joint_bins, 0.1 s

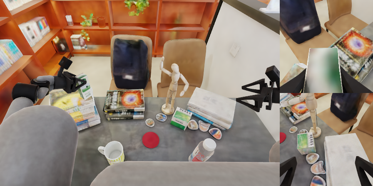R joints 30 55 49 -121 35 25 -71, 457 -360 268, 55 67 -50, 77 -64 0, 89. L joints 6 43 22 -107 20 28 -58, 572 342 229, 67 -56 -49, -64 -77 1, 38. Torso joints 699. Base. Camera 65 60 674, 69 0 -72, 1 -100 1

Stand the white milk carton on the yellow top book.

128 128 128 128 128 128 128 252 127 128 132 138 128 125 128 92 128 128 128 128
